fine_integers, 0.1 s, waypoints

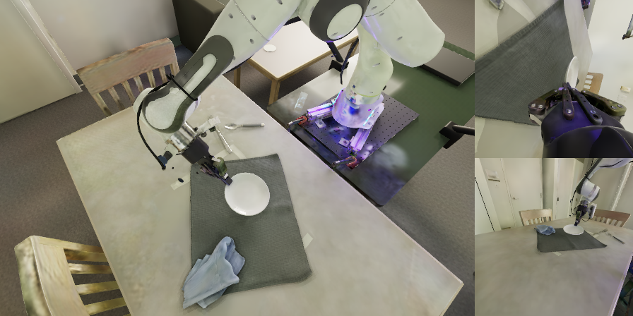R 568 -40 80, -30 73 -62, -22 58 78, 4. Camera 762 260 736, -34 -44 -83, -79 61 0
56826,-4023,8036,5001,-26366,-12707,424

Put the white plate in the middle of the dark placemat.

59925,-2228,5943,4656,-26330,-13102,0
